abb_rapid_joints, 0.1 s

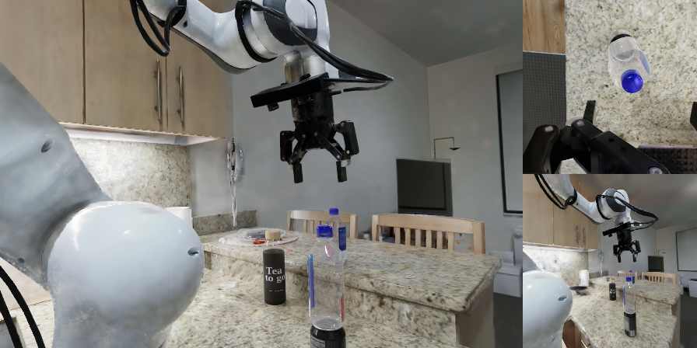R joints 1 -42 -4 -139 -2 105 -4, 366 -23 269, 12 0 -99, -5 100 0, 87. Camera -112 -338 274, 72 70 3, 70 -72 -3
MoveAbsJ [0.8,-41.7,-3.9,-138.8,-1.8,104.9,-3.7], vmax, fine, tool0;
g_MoveTo 87.4;

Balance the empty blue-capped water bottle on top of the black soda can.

MoveAbsJ [0.9,-40.6,-3.6,-138.2,-1.6,104.7,-3.6], vmax, fine, tool0;
g_MoveTo 88.0;
